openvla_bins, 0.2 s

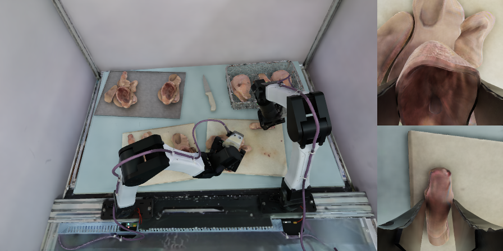R 351 -4 1046, 47 45 76, 0 86 -51, 33. L 166 123 976, 45 -30 84, 84 46 -29, 76. Camera 931, -6 -53 -85

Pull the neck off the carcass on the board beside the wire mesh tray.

128 128 128 128 129 128 179 128 128 128 128 128 128 165
